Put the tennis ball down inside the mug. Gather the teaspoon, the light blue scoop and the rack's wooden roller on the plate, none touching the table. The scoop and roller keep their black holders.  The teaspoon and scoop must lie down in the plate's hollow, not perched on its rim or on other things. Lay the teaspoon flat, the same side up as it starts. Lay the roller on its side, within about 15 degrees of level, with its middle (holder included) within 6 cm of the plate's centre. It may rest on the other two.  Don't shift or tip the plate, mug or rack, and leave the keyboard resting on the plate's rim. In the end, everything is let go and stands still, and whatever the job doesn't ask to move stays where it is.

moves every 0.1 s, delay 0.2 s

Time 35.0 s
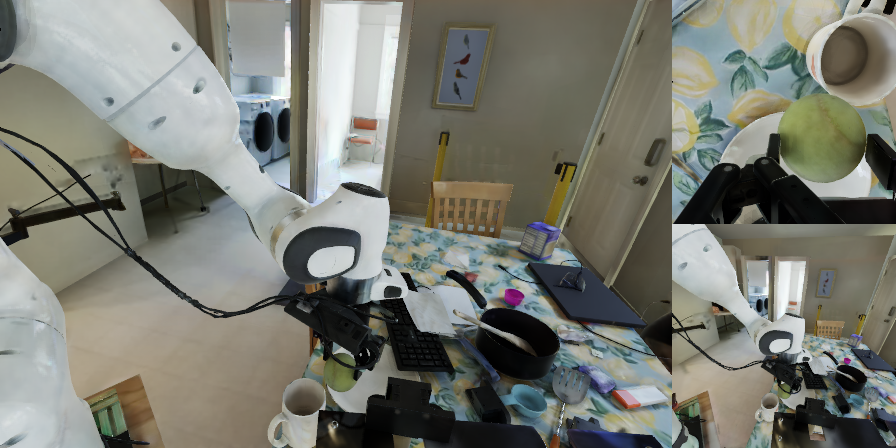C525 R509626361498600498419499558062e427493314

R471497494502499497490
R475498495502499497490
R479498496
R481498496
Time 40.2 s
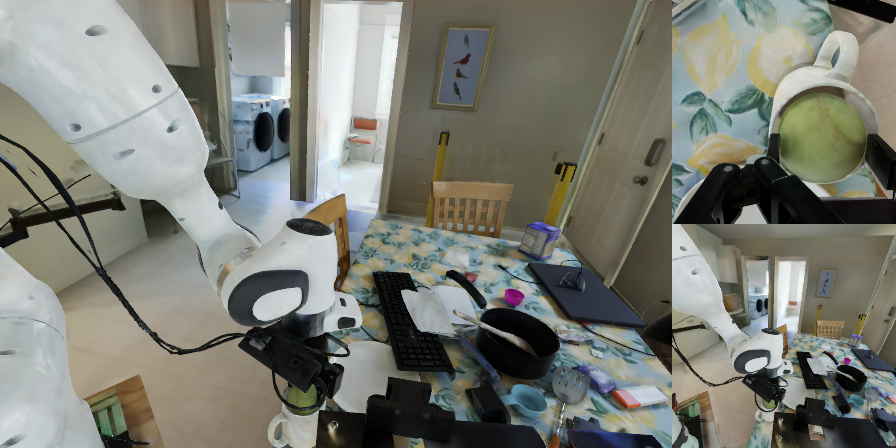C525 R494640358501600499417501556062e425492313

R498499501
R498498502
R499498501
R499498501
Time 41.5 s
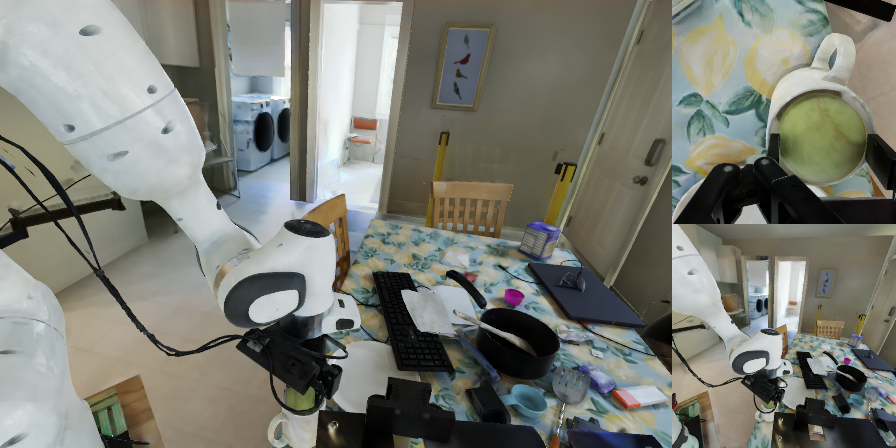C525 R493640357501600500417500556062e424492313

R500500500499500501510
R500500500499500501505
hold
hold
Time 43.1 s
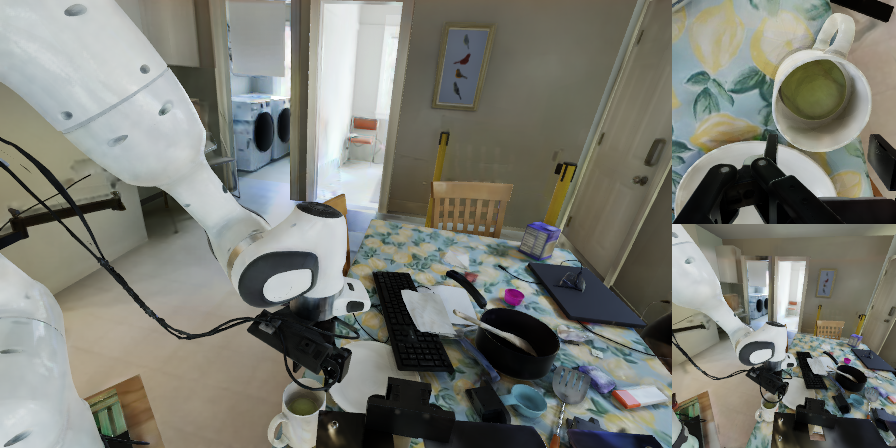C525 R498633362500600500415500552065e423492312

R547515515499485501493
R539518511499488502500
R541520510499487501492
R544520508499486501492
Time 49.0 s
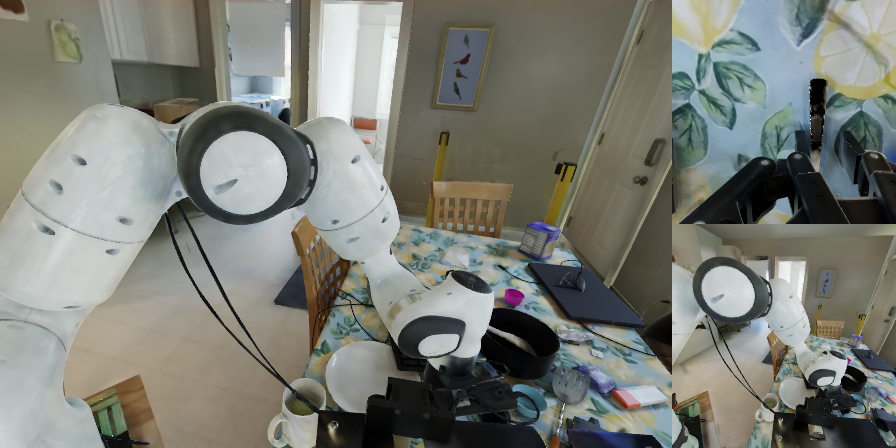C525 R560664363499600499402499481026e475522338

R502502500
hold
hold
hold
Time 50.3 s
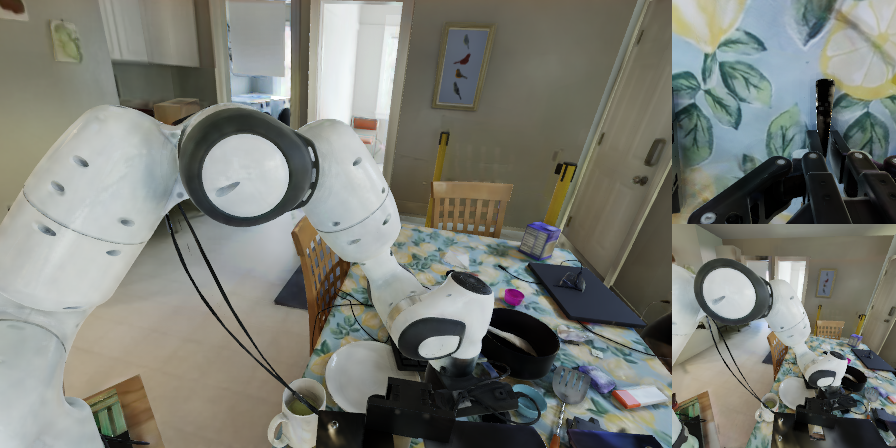C525 R561664363500600500402500480008e476522338

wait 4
R499498499498500500491
R499496499496500499491
R503496498496500499491
R507496496496500499491
R516494492496500499491
R523493488497501500491
R521484488499500501491
R516475489500500502491
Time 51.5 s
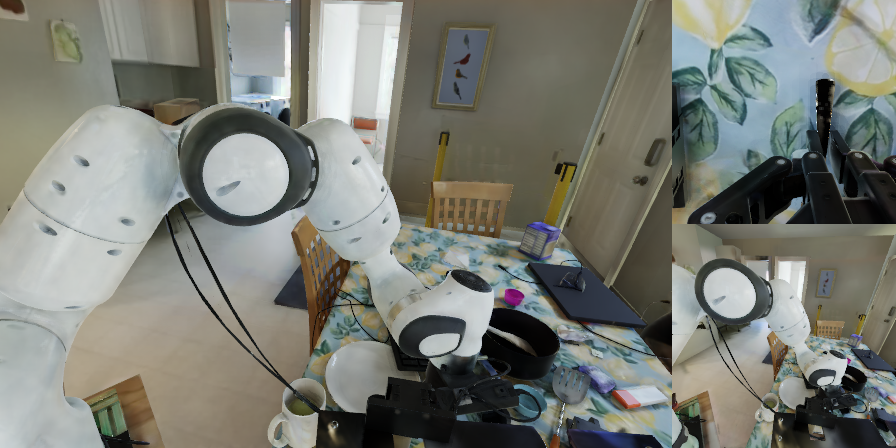C525 R563663364502600500402502480008e476522338

R509463492
R502454496
R497454499
R494459499
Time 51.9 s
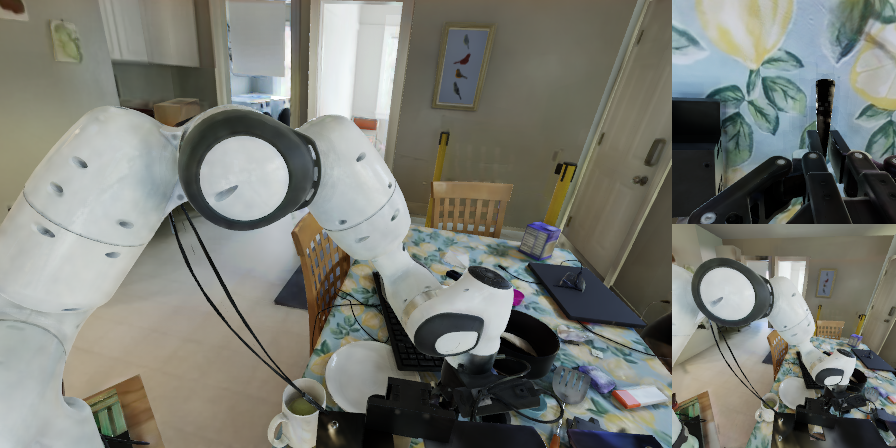C525 R569657361502600501402502481008e476521336

R492472497498499503491
R492484495498499503491
R492491494498499503491
R492495494498499502491
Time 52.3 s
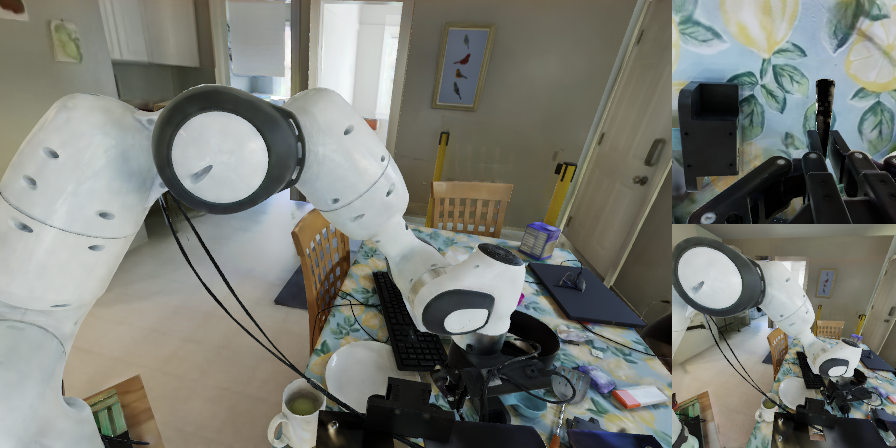C525 R569648362502600502402502481008e473518334

R492495494498500502491
R492495494498500502491
R493495494498500502491
R495494495
R496495496
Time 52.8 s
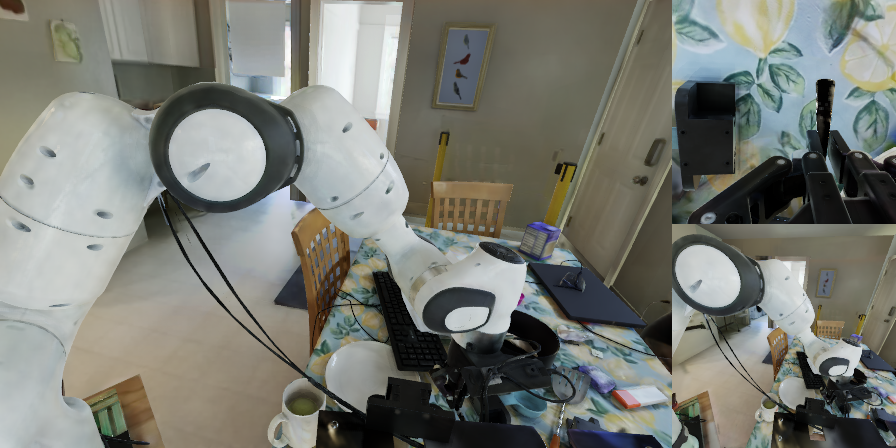C525 R568648362501600502402501480008e472517334

R498497498
hold
hold
hold
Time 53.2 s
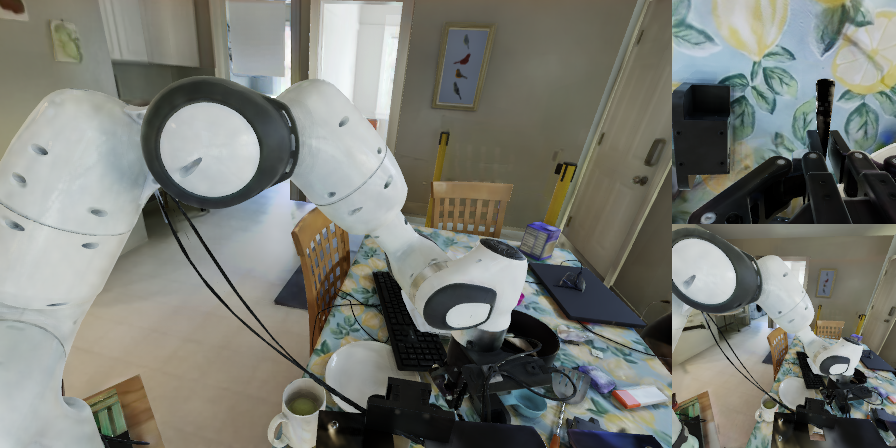C525 R567646361500600501402500480008e472516333

hold
hold
hold
hold
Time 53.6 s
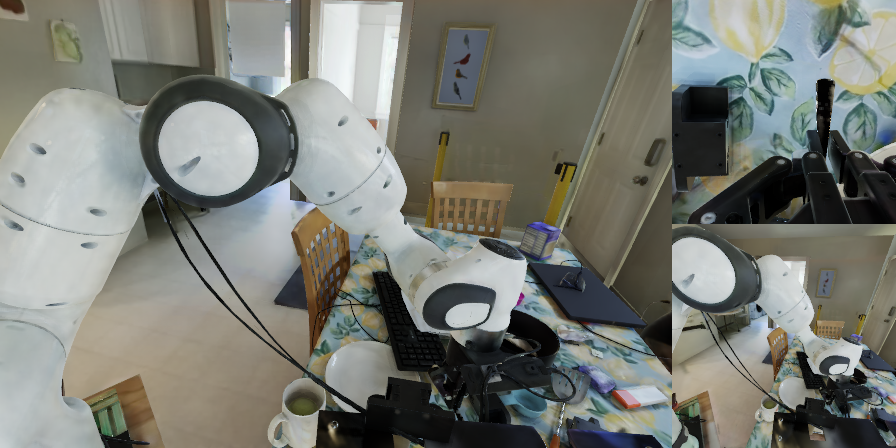C525 R567646361500600500402500480008e471516333

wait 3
R496501503500503500491
R491501506500507500491
R482502509499514500491
R474501512500519499491
R468500514500522499491
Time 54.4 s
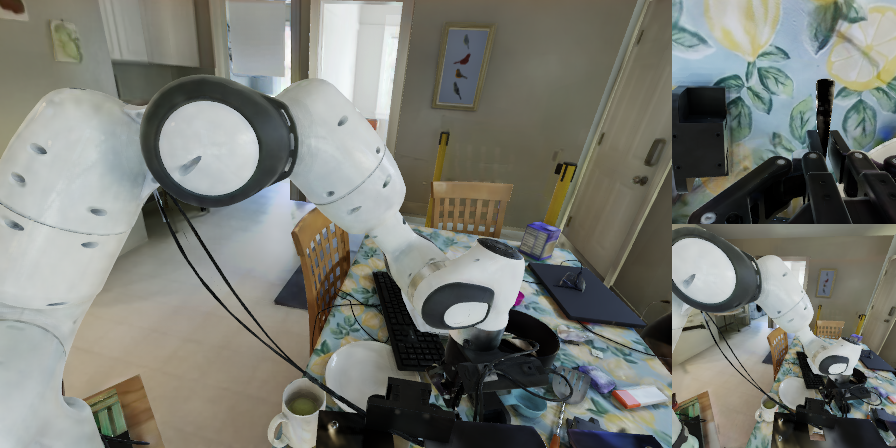C525 R566647362499600500401499485008e471516334

R465498515501524498491
R464497515501526498491
R464497514502527498491
R464497514502527498491
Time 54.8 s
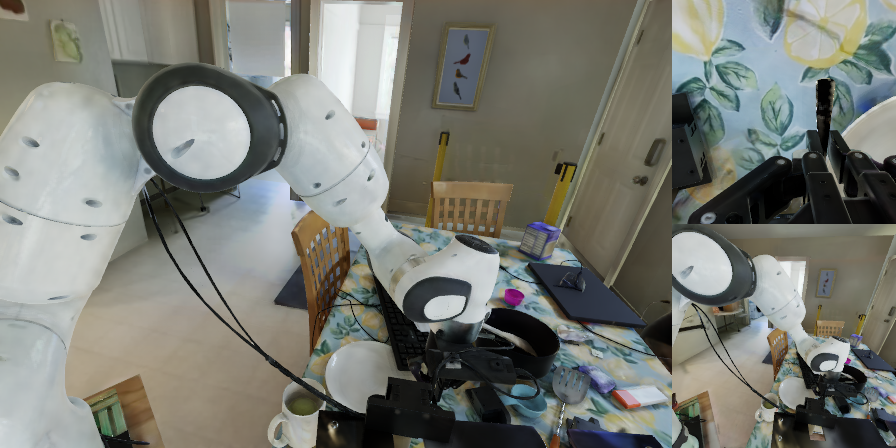C525 R557648366498600498400498506008e467514336

R464497515502527498491
R465497515502527498491
R465497516502527497491
R465497516503527497491
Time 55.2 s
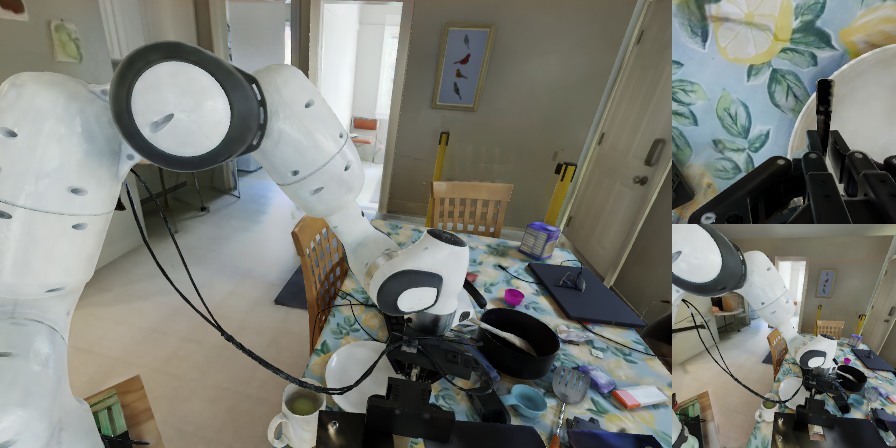C525 R545648371498600497406499535008e461510338

R465497515503528498491
R465499514503527498491
R467500514503527498491
R473510512503522498491
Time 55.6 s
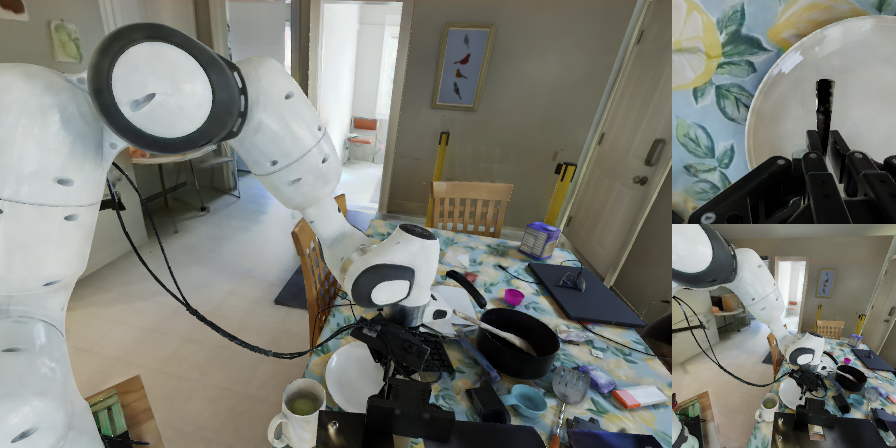C525 R536649376498600497417500556008e456507340

R479517509503517498491
R487520505502512498491
R495521502502508498491
R501521502502505498491
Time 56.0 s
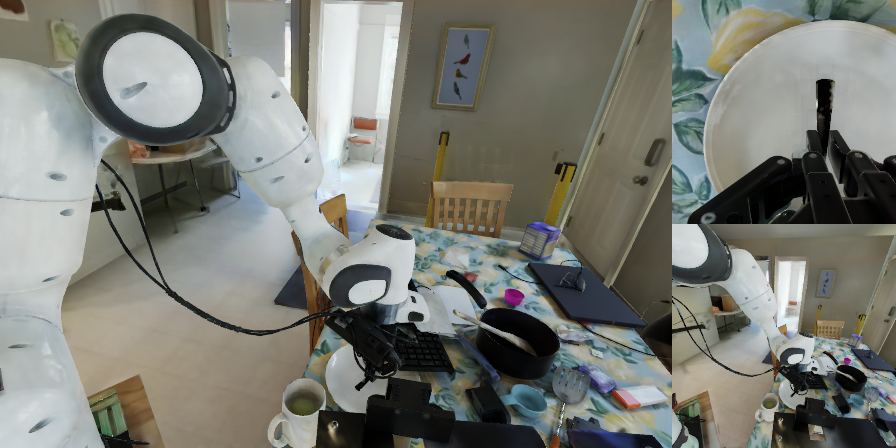C525 R527651379498600498430500572008e453506341

R504520502502503498491
R504518503502502498491
R504516505
R504512506
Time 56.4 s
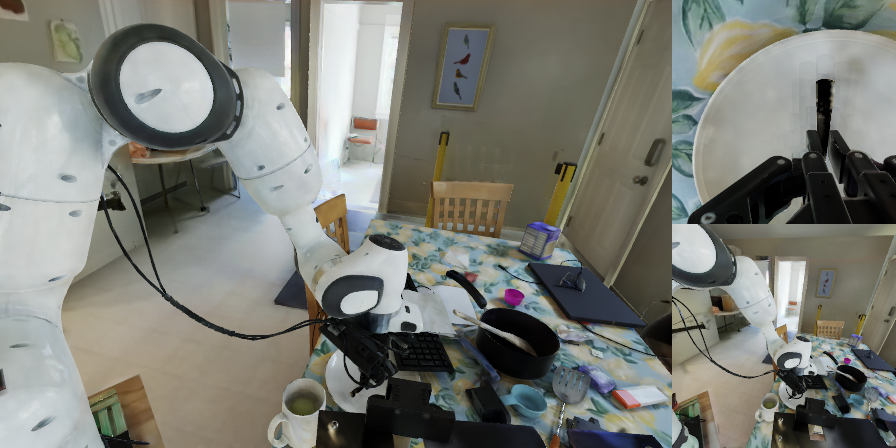C525 R526656378499600498434501575008e454507343

R504511506
R505511505
R505512505
R505511505
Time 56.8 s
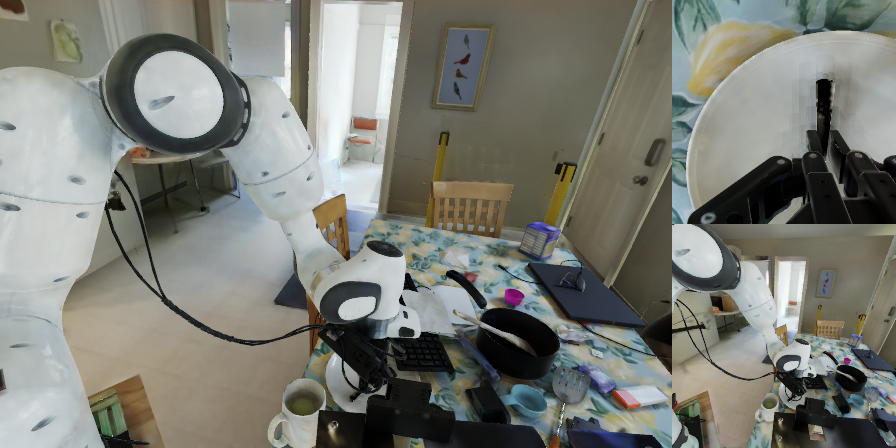C525 R525659378499600498434501575008e455509344

R505509505
R506506505
R506505505
R506505505
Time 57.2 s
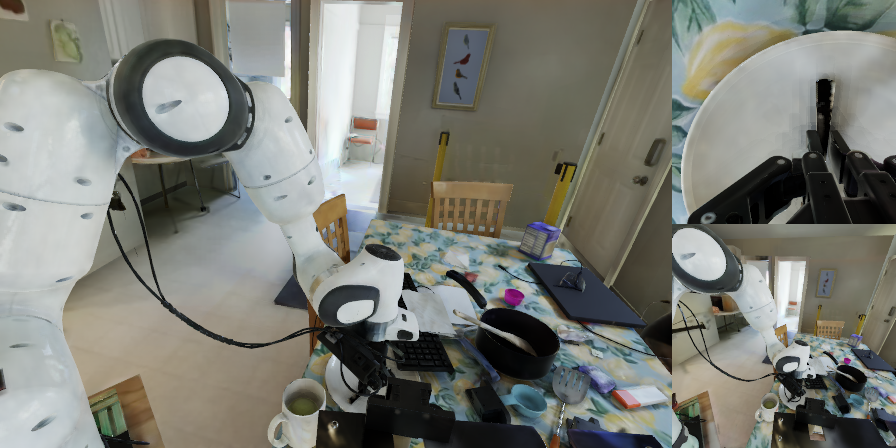C525 R525661379499600498434501576008e456510345

R505505504
R504504502
R503504500
R502503500
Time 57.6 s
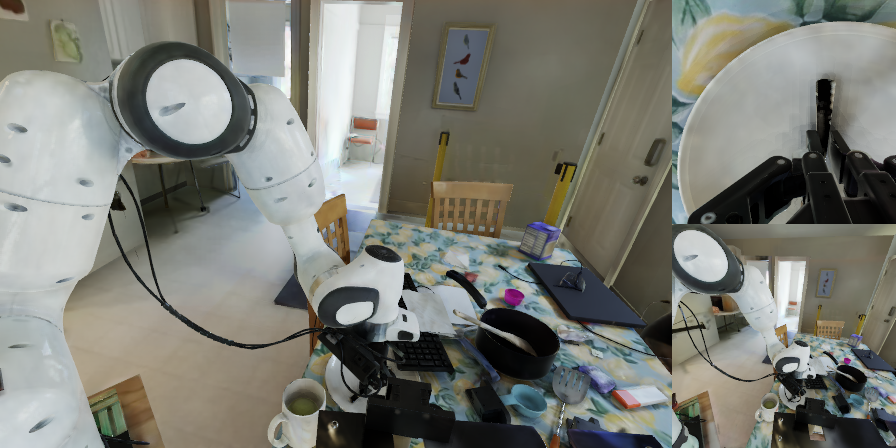C525 R526661380500600500435501576008e457510345

R500502499
R500502499
R499501499
R499501499
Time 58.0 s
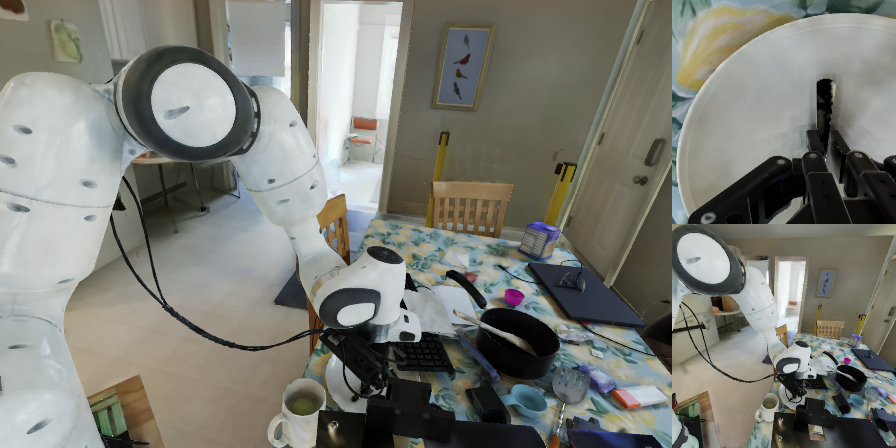C525 R527662380500600500435500576008e457511346

R499501499
R499501499
R499501499
R499501499
R499501499
R499501499
R499501499500500501514
R499501499500500501513
R499501499500500501513
R500498500500500500505
R500500500
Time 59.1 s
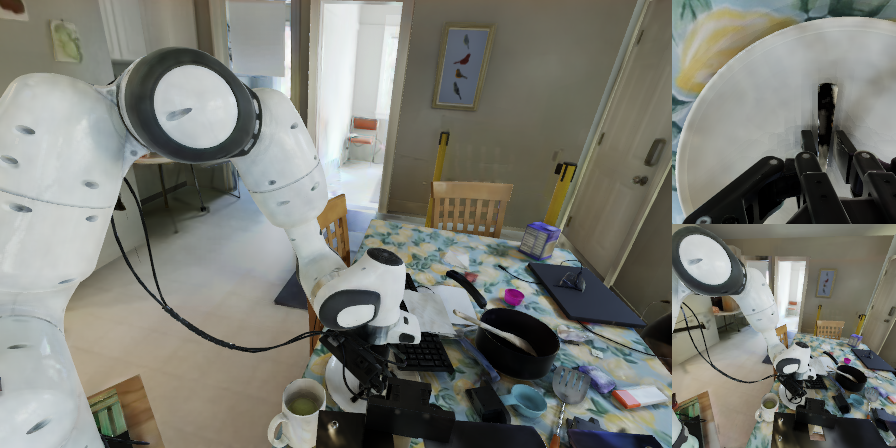C525 R527663379500600500435500576019e458511346

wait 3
R500488500
R500475500
R506454499500502500505
R511433498500503500505
R523433497500507500514
R532442496500511500509
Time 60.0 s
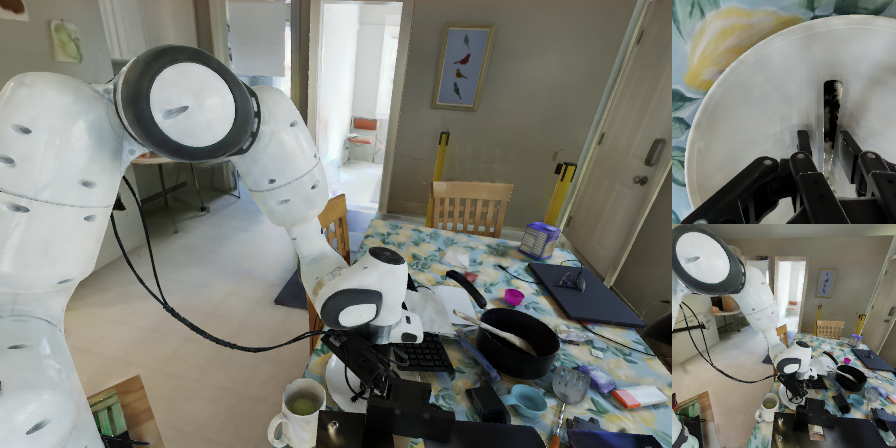C525 R528660379500600500435501576025e457510345

R538457494499513501508
R530473494498511501500
R534483494498511501509
R539488495498512501509
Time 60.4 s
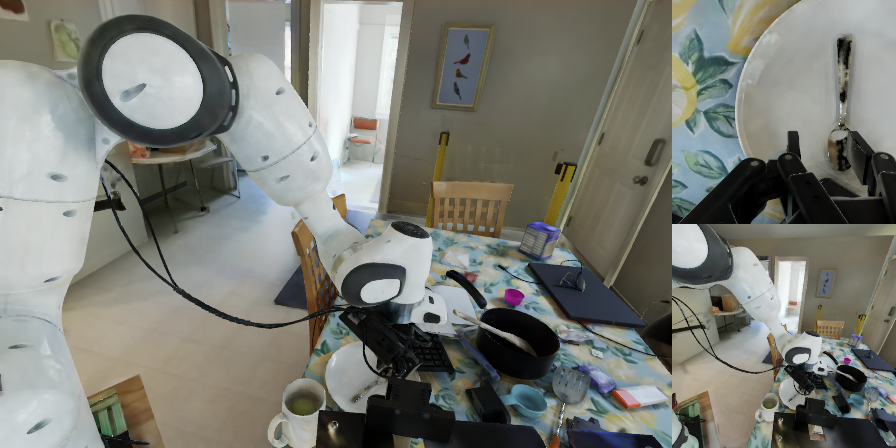C525 R538647378501600501441500581036e455507340

R546490495498514501507
R540491497499512502500
R541491498499513502509
R543490498499514502509
